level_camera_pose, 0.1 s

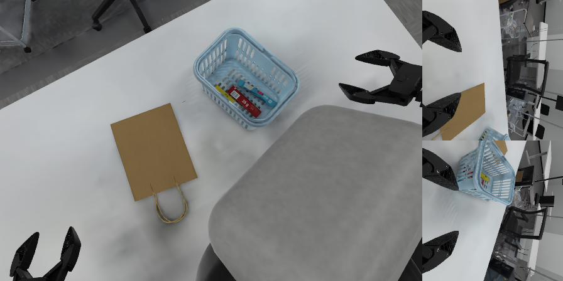R 363 656 304, -69 53 50, 55 -7 83, 83. L -375 653 -102, -8 50 86, 98 -12 17, 84. Camera 845, 0 99 17, 100 0 0
R591664326431553550555493583083 L406663225492550586598488517084

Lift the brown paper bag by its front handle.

R589666323429552548552491585073 L408665224493550586597484517078
